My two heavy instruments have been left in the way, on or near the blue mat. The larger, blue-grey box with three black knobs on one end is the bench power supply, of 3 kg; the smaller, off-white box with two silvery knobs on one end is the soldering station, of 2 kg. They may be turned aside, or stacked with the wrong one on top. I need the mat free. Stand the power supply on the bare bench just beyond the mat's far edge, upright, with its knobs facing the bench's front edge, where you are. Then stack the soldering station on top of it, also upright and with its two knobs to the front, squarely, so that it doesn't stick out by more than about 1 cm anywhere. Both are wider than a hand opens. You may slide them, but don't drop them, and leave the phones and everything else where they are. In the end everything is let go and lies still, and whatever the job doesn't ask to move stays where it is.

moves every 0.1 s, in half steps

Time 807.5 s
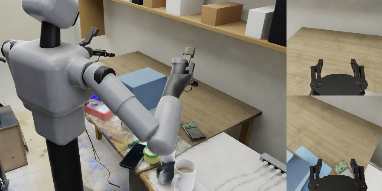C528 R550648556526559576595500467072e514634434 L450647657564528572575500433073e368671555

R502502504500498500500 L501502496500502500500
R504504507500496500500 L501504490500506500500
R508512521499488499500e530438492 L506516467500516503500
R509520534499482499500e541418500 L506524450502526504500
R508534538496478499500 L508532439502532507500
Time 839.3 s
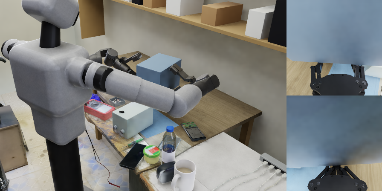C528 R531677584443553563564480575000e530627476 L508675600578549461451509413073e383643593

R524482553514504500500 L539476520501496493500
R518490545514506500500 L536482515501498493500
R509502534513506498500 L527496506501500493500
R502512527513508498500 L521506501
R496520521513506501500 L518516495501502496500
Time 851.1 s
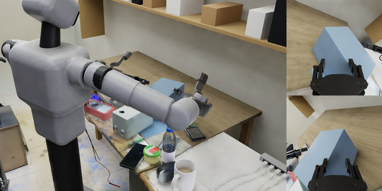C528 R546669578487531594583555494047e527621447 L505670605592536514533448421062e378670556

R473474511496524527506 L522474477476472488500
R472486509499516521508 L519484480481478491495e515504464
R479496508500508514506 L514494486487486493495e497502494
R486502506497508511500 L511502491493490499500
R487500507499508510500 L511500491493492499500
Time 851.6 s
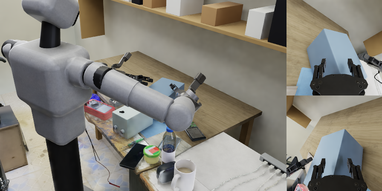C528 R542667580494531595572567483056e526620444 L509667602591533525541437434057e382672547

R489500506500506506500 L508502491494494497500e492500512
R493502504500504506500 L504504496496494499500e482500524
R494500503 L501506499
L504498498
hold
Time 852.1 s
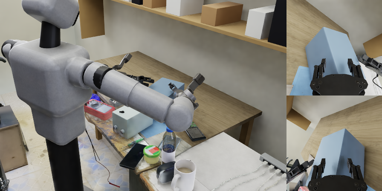C528 R541667581496531595570569481056e526620444 L510668601591533527542435437057e381672549

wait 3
R492508503 L508506497
R486516506 L517514491
R482516508 L521514487e495496526
R483512509 L518510487e490494534
R482504508500496500500 L511504491503502500500
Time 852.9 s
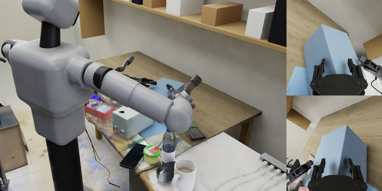C528 R538669583496530595570569481056e526622445 L513670599591533527542435437057e381671553

R480500506 L510498487501504499500
R478498506501496501500 L509496481
R470498508503494503500 L512494478497506497500e494494527
R469498506502492504500 L512494476497506497500e490492534
R468498508502492504500 L514494474501508499500
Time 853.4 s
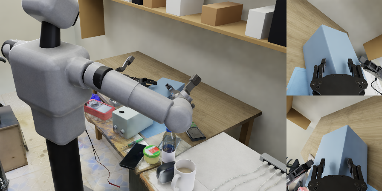C528 R537669583496531595570569481058e526622446 L514670599591532527542434437058e379670557

R470496508502494504500 L514492474500506497500
R472494506503494503500 L512490476498506496500
R478492509503496503500 L518488478496506496500e502492521
R482490510 L522488482496506496500e506488528
R490490516504500501500 L534488491494508497500
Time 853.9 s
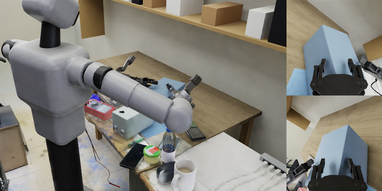C528 R538669583497531595570569480058e526623446 L515670600591533527542433439058e380668562

R498490520504504501500 L542488496491508497500
R506490525504508501500 L554488504490508496500
R512490528504508501500 L564490508490508496500e550470537
R516488529506508500500 L568490512490510499500e555460544
R518488531504510498500 L571490512493512499500
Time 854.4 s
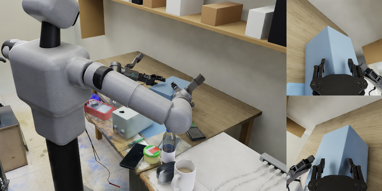C528 R546669588508530595568568473058e526625449 L527670609591535523541429443058e390662569

R516488532504510498500 L571488510493510499500
R512488531504508498500 L564488503493508499500
R503488525504504498500 L549488495496508499500e536462529
R500500500500500500500 L500500500500500500500
R500500500500500500500 L500500500500500500500
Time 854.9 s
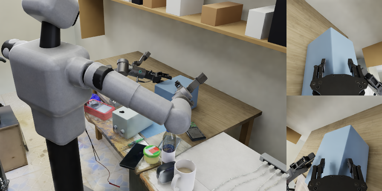C528 R552669591516530594567567468058e526628452 L534670614591536521542428444058e398655575

R497500503 L491500489
R496500504 L494498494
R496498504 L497498494e500508489
R497498503 Le503506489
R496498502
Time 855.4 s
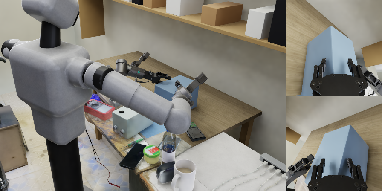C528 R552669591516530594567567467057e526628452 L533670613591536521541428445057e397656573

R494498503
R494498503
R486496506 L505498491
R478494509501496501500 L512494484499504499500
R476492510504494501500 L514490480498506496500
R475490512504494501500 L515486476498506496500e499490516
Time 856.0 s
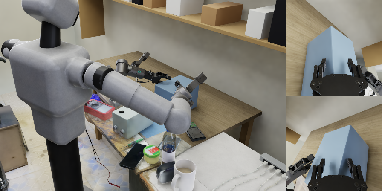C528 R552669591517530594567566467058e526628452 L533670613591536521541427445058e397656574

R476488513504494501500 L516486474498506496500e499486518
R475486515504494501500 L518484473500508497500
R479486516504496504500 L522484477500508497500
R482488519504498504500 L526484478498508496500
R486488520504500501500 L531484479498508496500
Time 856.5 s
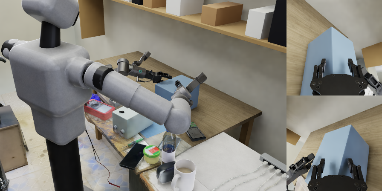C528 R552669592518530594566567466059e526628453 L535670615591536521541428445058e398653577

R488488519 L531484479498510496500e517474519
R489488517504500501500 L532484478498510496500e518470522
R489488520504500501500 L532486478500510497500
R483488517 L525486474500510497500
R485488516504498501500 L525484474497510497500
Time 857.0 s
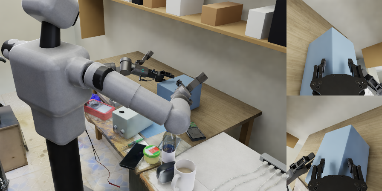C528 R554669593522529593565566464059e526630455 L538670617591536519541428444059e401649580

R486488517503500503500 L528484474497510497500
R486488517 L528484474498508496500
R488488516504498501500 L526484472498508496500e514478511
R488488516 L529484472498510496500e514474514
R485488516504498501500 L525484471500510497500
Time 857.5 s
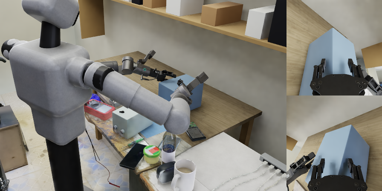C528 R556669594524529592564567462059e526630456 L541670619591537518540428444059e403645583

R483488515 L520484470498508496500
R482488513 L519484468498508496500
R480488512 L518484467498508496500
R480488512 L518484467498508496500
R480488512 L516484466498508496500
R480488512 L516484466498508496500
R480488512 L516484466498508496500
R480488512 L516484466498508496500
R480488512 L516484466498508496500
R480488512 L516484466498508496500
R485494507501496501500 L512492473497506497500
R487500505 L508498480499504499500
R496500502500500500500 L504500487
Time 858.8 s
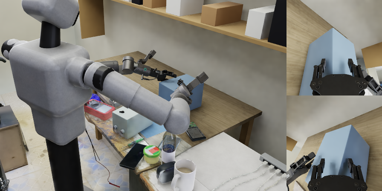C528 R556669595525529592564567462059e526630456 L541670619591536518540428444059e403644583

R503500497 L500500494499502501500
R501496493 L494496497
R500492489 L489492497
R489486468499498499495 L466484492503502497500e454508522
R480482448499496499495 L440480487504504498500e428518526
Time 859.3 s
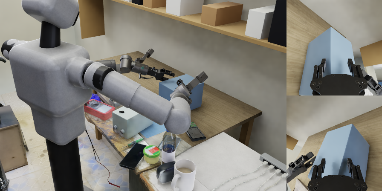C528 R554667591523529593565567463054e526628452 L537667618592536516538428443057e398645585

R485488458 L449492490504504501500
R475496462497496500500 L456494477503502500500
R462498456497494500500 L447496463504502498500
R456498450 L438498458504504498500
R472502468 L460500473
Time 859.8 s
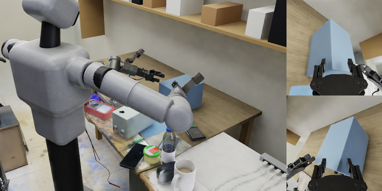C528 R546665581520530593566566465052e525619442 L524666611592535515537430439057e383651587

R467506471497496500500 L462502470503502500500
R461506463499494499500 L452502460504502498500
R451510456497494500500 L444506452506504500500
R468510470 L464506466
R465508473497496500494 L467506465e466518484
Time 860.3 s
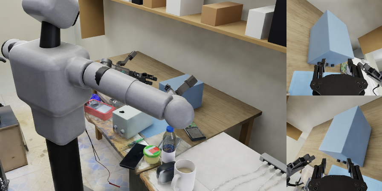C528 R537665573516531594568566467051e524613437 L514666602593534514535432436057e372654586

R458510466499496499494 L456508456503502500500e456520480
R448514459497494500500 L448510448504504498500
R465512473 L465508467
R467510474499496499500 L465512464503502500500
R457512467499496499500 L458512454504502501500
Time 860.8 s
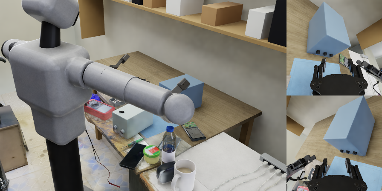C528 R526667566512531594570565469047e523607434 L504668592594533513533433433057e362657582

R447518460497496500500 L449516443504504501500
R467512474 L467510463
R465514475497496500500 L467512463503502500500e467510480
R458516469496494499500 L461512454506502500500e460510476
R445520462496494499500 L452518443
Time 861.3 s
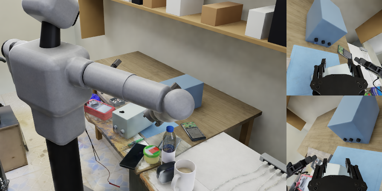C528 R515670559508532594571564472047e522603432 L494670580594532512531436430057e352658578

R467514474 L468514464501502501500
R467518474499498501500 L468516461501504501500
R462520470497496500500 L461516457504504498500
R452524466496494502500 L458522449
R468516475 L468518461501502501500
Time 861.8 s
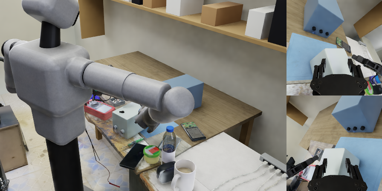C528 R505674552505533594572564474047e521601431 L485674570594532511529437428057e343657574

R475516479 L475514468
R480516481499498499500 L478514474503502500500
R480516484 L480514478
R486512486 L484512482
R488510489 L488508486e488502486
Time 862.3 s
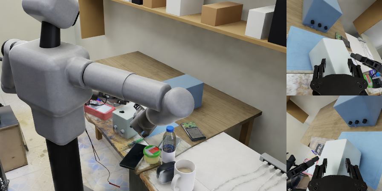C528 R500676549504533594573564475047e521602431 L480677564594531510528438427057e338657572

R490510490497498500500 L490508488501502501500
R490508490 L490506490
R496506493 L493504496
R497506492 L493506493
R497508492 L491506492
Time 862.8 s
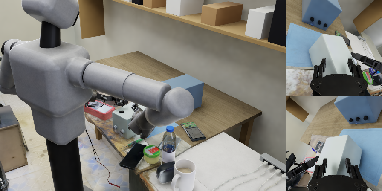C528 R497678547502534594573564475047e521602431 L478678562594532509528439426057e337657571

R496508493 L494506492
R498506496 L497502497
R503502497
R503502497
R503502497
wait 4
R500508500 L503508497503500500500
R497516500 L505514491506500500500
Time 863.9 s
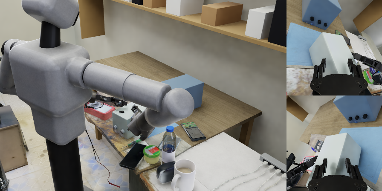C528 R497679547503534594573563475047e522603431 L478679561594531510528440425057e336657570

R493514504 L507516487
R490510507 L508512488
R487502507 L507504490
R486498506500498500500 L505498489499502499500
R486492506501496501500 L504494490
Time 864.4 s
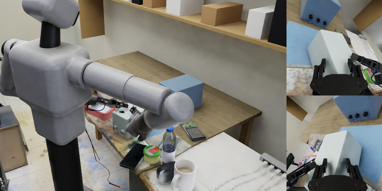C528 R495681548503535594573563474047e522606432 L479680559594531510528441424057e338658569

R485490507503496503500 L505492489497502497500
R489488512503496503500 L508490494
R490488516503496503500 L510490498
R498488528503496503500 L517490508498500496500
R504488537503496506500 L523490516
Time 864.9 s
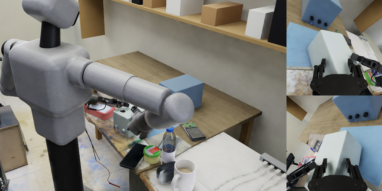C528 R497681549503536593573563474047e522606432 L481680561594531511528440425058e339658569

R508488544502496507500 L526490522500498497500
R500500500500500500500 L500500500500500500500
R500500500500500500500 L500500500
R507494507
R507498501 L504498504
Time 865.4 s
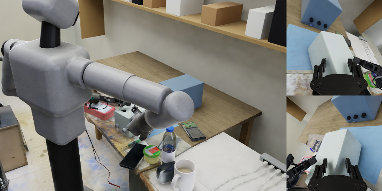C528 R497681548504536593573563473047e522605432 L482680563595531510528440425057e340659570

hold
hold
hold
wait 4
R499496507500500500507 L500502500499498499500
R498494514500500500507 L497504500
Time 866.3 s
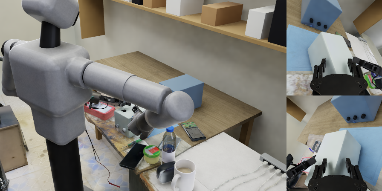C528 R498680549504536593573563472051e522605432 L483679563595530511528439426057e340659570

R493492516501500501505 L498504496
R490494510 L501502493497500500500
R489494506 L501500490
R487492505501498501500 L502498486
R483490506503496503500 L502496483499504499500
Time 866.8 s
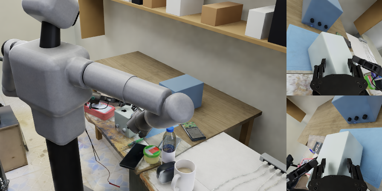C528 R497680550505536593573563472054e522606432 L483679563595530512529439426057e341659569

R482486508504494504500 L504492482497504497500
R485486510506494503500 L505490486
R486486514504496501500 L507490490
R492486520503496503500 L513490495
R494486524502494504500 L516490501496502499500
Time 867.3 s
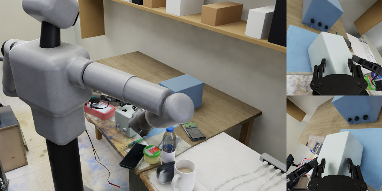C528 R498680552504537593572564472055e522607432 L484679564594531512529439427058e341660570

R496486527503494503500 L517490502
R495486528503494503500 L518490504496502499500
R495486528502494504500 L518490504
R495486528502494504500 L518490504497504500500
R495486528502494504500 L518490504496504502500
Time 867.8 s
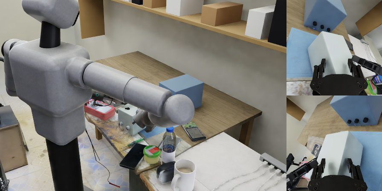C528 R502679556502539592571564472056e522608433 L487679569594533511531438428058e344660571

R495486528502494504500 L518490504
R500500500500500500500 L500500500500500500500
R500500500 L500500500
R497500506
hold
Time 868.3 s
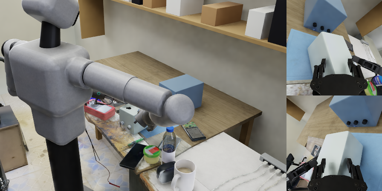C528 R503679557502539592571564472054e522608433 L488679569594533511531438428057e346660572

hold
hold
R497502500 L497508497
R499504499 L494512494497500500500
R494502500 L497510492
R490500502500500503500 L500506489
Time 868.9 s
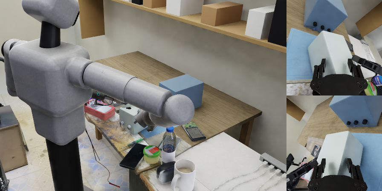C528 R503679557502539592571564472054e522608433 L488679569594533511531437429057e345660571

R486498503 L501502484497502500500
R480494503502496504500 L502498480497504500500
R476492505503494503500 L502496477497506497500
R472490506503494503500 L504494473497506497500
R470490508503494503500 L505494472497506497500
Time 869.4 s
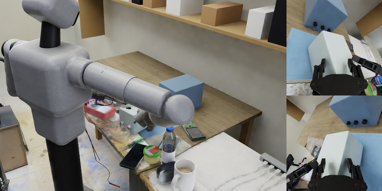C528 R503679557502539592571564471055e522608433 L488680569594533511531437429058e346660571

R468490508503494506500 L506494470496506499500
R465488508504492507500 L506492467494508497500
R465488508503492506500 L506492467496508496500
R465488508504492504500 L506492467496508496500
R465488508504492504500 L505494466497508497500
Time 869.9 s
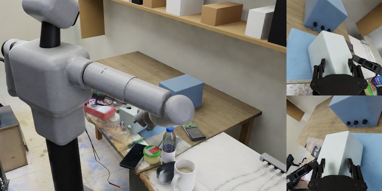C528 R503679557502539592571564471057e522609433 L488679569594533512531437429059e346661571

R465488505503492506500 L505494466496508499500
R465488505503492506500 L505492466494508497500
R466488507503492506500 L505492466494508497500
R465488505504492504500 L505494466494508497500
R465488505504492504500 L505494466496508496500
R465488505504492504500 L505492466496508496500
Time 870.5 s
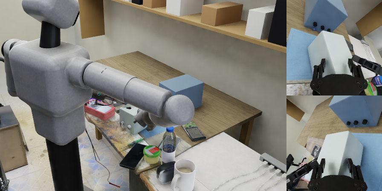C528 R503679557502539592571564471057e522609433 L488679569594533511531437429059e346660571

R465488508503492506500 L503494467496508499500
R465488508503492506500 L503494467496508499500
R466488507503492506500 L505492466494506497500
R465488505504494504500 L505492466494506497500
R463484507506492506500 L505488466496508496500
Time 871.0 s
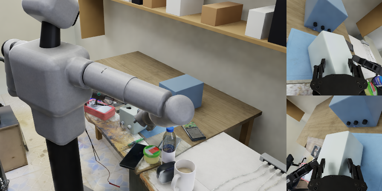C528 R503679557502539592571564471057e522609433 L488679569594533512531437429059e346661571

R462482508506492506500 L505484466496508496500
R463478509506492506500 L506480464494508494500
R462474511507492504500 L508476466496508493500
R462470511507490504500 L508470466496508493500
R461464512509490505507 L509464464497508492500
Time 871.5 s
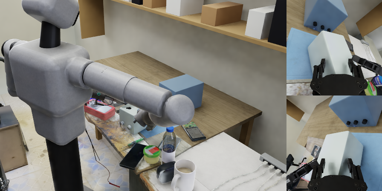C528 R503679557502539592571564471057e522608433 L488679569593534511531437429060e346661571

R462456514510492504500 L509456467497508492500
R464450515510492504500 L511450469496508490507
R464446518510490504500 L511446471497508489500
R464446518511490503500 L511446471498508490500
R465448519511490503500 L511448474497506492500
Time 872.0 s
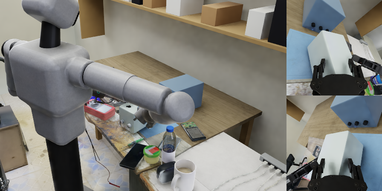C528 R503676557502540592571564471058e522605432 L488676568593534511531437429060e346660572

R467450521510490504500 L512450476496506490500
R470454526510490504500 L518454481496506490500
R474458530509490505500 L519458485496506493500
R474464533509490505500 L521462487496506493500
R475466535507490504500 L522464488494504492500
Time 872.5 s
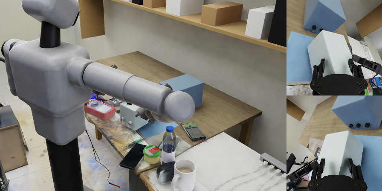C528 R504674560500541591570565470058e522605433 L489674571593536511533437430061e348660573

R477466533507490504500 L524466487493504493500
R477466533509490505500 L524466487493506493500
R477466533509490505500 L525466488494506492500
R475466535509490505500 L525466488496506493500
R475466535509490505500 L524464487496506493500
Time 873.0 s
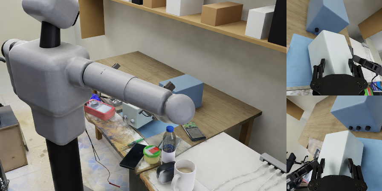C528 R507674564498543590569566470058e523608434 L492674575592538512536436432061e351661574

R475466535507490507500 L524464487494504492500e521508495
R472466526509490505500 L519466480494506492500e515508493
R471468525509490503500 L519466477494506492500
R471470528507490504500 L521470478494506492500
R472468529509492505500 L521468478494506492500
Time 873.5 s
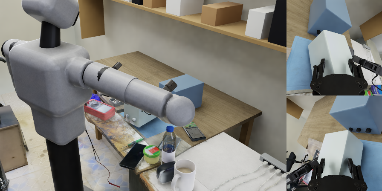C528 R508674567496545589569566470058e524610435 L494674578591539513537435434061e354661574

R472466529509492505500 L521466478494506492500
R471468528509490505500 L522466480494506492500
R471466525509490505500 L519466477494508492500
R468466522509492505500 L518466473496508490500
R467466521510492504500 L516466471497508492500
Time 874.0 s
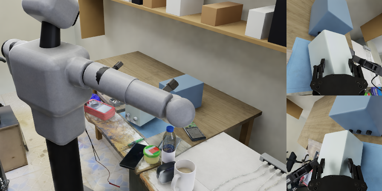C528 R510674569496546589568567469058e524612437 L495674580591540513538434435061e355661574

R465468519510492504500 L515468470497508492500
R465468516510492504500 L515466470496508490500
R465468516510490504500 L515468467496506490500
R465468516510490504500 L515468467496506490500
R465468516510492504500 L515468467496508490500
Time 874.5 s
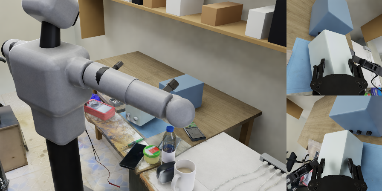C528 R510674569495545589568567470058e524612437 L495674580590541513539434435061e356661575

R464468515510492504500 L513468469497508492500
R464468515510492504500 L513468469497508492500
R462470514510492504500 L513468469497508489500
R462470514510492504500 L513468469497508489500
R461470515507490504500 L513470469497508492500
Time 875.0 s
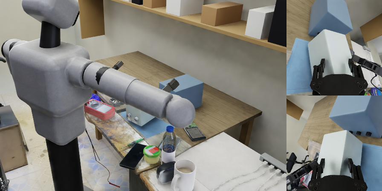C528 R510674569496545589568567469058e524612437 L495674580591540513538434435061e356661575

R459470514507490504500 L512472467497508492500
R461468515510492504500 L513470469497508492500
R462468517510492504500 L513468469496508490500
R461470515510490504500 L513468469496508490500
R459470514509490505500 L513468469496506490500
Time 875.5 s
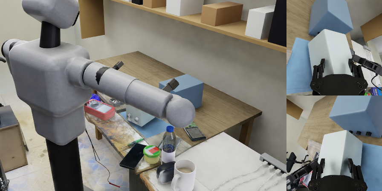C528 R510674569496545589568567469058e524612437 L495674580591541512538434435061e356661575

R459470514509490505500 L513468469497508492500
R461470515510492504500 L513468469497508492500
R462470514510492504500 L513468469497508489500
R461470515510490504500 L513468469497508489500
R459472514509490505500 L512468467496508490500
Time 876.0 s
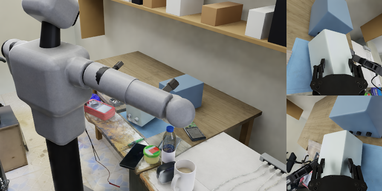C528 R510674569496545589568567469058e524612437 L495674580591540513538434435061e356661575

R459472514509490505500 L512468467497508492500
R459470514509490505500 L512468467497508492500
R461470515509492505500 L513468469496508490500
R462468514510492504500 L513466469497508489500
R462468514510492504500 L513466469497508489500
